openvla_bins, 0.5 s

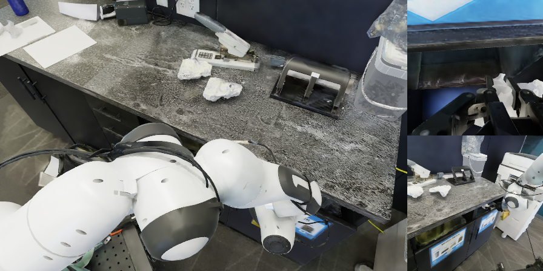R 293 181 966, 32 -28 90, -90 -40 20, 20. Camera 758, 0 -59 -81

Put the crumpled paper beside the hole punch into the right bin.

137 121 139 131 131 126 1
